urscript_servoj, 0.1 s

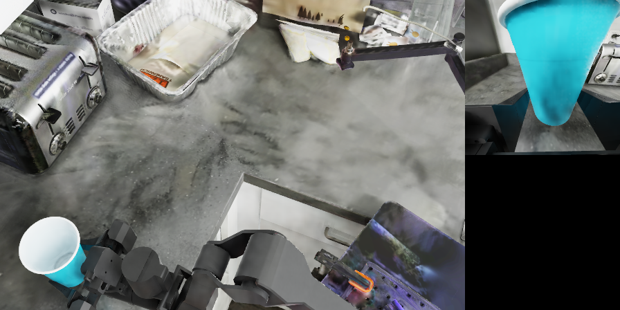R joints 18 143 64 71 0 -4, 544 181 113, 94 31 -14, 33 -94 7, 69. Camera 69 317 1022, 36 -44 -82, -78 -63 0
servoj([0.3205, 2.4970, 1.1095, 1.2465, -0.0019, -0.0684])
rq_move(50)

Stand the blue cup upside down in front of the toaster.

servoj([0.3082, 2.5042, 1.1230, 1.2425, 0.0046, -0.1726])
rq_move(54)
